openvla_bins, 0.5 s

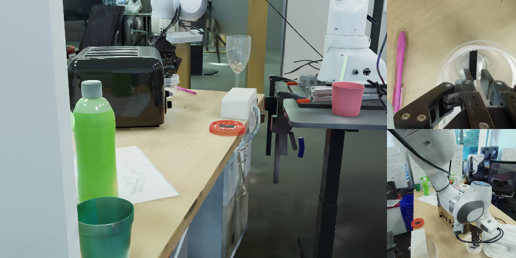R -94 -153 1509, -1 96 29, -69 20 -69, 18. Camera 344, 0 -96 -29

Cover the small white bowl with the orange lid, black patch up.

141 77 94 128 136 130 53
